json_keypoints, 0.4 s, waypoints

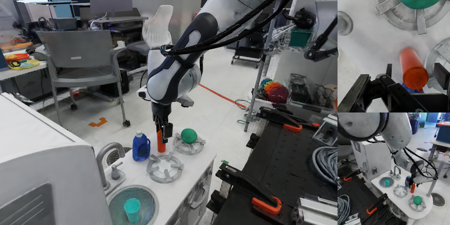R 688 -71 71, 0 1 -100, -87 49 0, 65. Camera 274 401 558, 54 -67 -52, -78 -63 0
{"arm": {"points": [687.9, -72.1, 191.2, 725.1, -92.3, 71.0, 650.8, -50.0, 71.3]}}

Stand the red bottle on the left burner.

{"arm": {"points": [688.6, -69.5, 191.2, 707.3, -80.0, 71.3, 670.2, -59.5, 71.2]}}
